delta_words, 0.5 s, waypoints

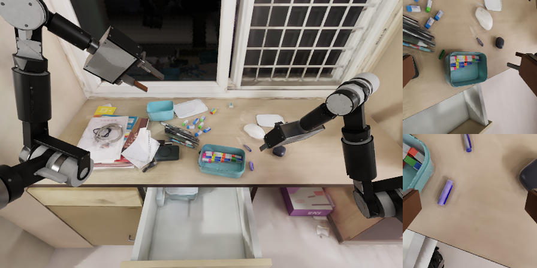R 253 500 465, -17 90 40, 94 3 34, 74. L -152 288 533, 66 70 26, 75 -63 -22, 74. Base. Camera 629, 0 69 72, 100 0 0

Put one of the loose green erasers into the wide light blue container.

R left 46 up 14 away 11 tipaway 2 ccw 4 tipright 1 L tipaway 0 B500500501
